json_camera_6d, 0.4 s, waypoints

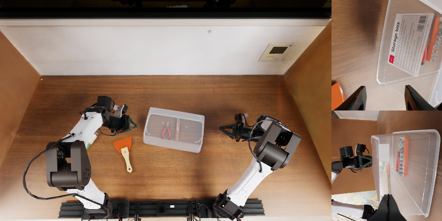R 278 90 853, -93 -18 31, 19 48 85, 0. L -168 84 869, 60 27 75, 79 -33 -52, 39. Camera 896, 1 -47 -88
{"right": {"position": [0.278, 0.090, 0.853], "rotation": [0.307, -0.855, 0.418, 0.187, 0.485, 0.854], "gripper": 0.000}, "left": {"position": [-0.168, 0.084, 0.869], "rotation": [-0.108, -0.906, 0.410, 0.789, -0.329, -0.518], "gripper": 0.039}}

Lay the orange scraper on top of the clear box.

{"right": {"position": [0.278, 0.090, 0.853], "rotation": [0.306, -0.855, 0.418, 0.188, 0.485, 0.854], "gripper": 0.000}, "left": {"position": [-0.185, 0.167, 0.805], "rotation": [-0.277, -0.905, 0.322, 0.958, -0.288, 0.016], "gripper": 0.062}}
